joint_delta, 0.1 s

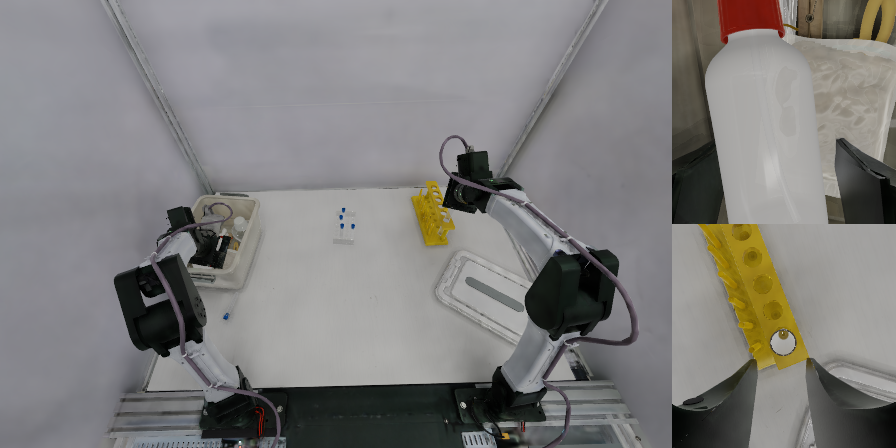R joints 7 107 96 -35 19 19, 492 -287 188, 69 -24 -68, -33 -95 0, 33. L joints 23 107 73 -25 6 32, 397 482 58, 51 12 -85, -12 -97 -21, 71. Camera -76 73 802, 63 0 -77, -2 -100 -2

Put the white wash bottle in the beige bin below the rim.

R500500500500500500501 L499492507490501498501
